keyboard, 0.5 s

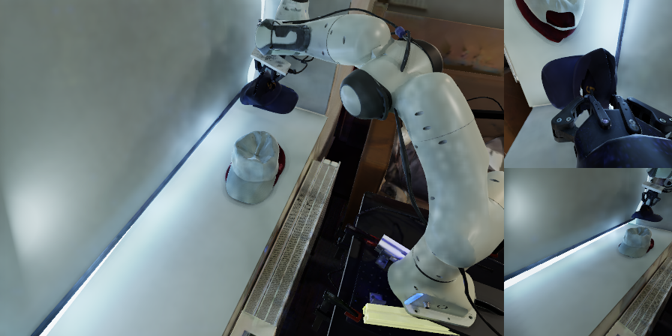R 52 702 1084, -24 95 20, -86 -30 41, 36. Camera 905, 0 75 67, 100 0 0

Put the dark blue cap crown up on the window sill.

> a54 r18 s138 e1 x36
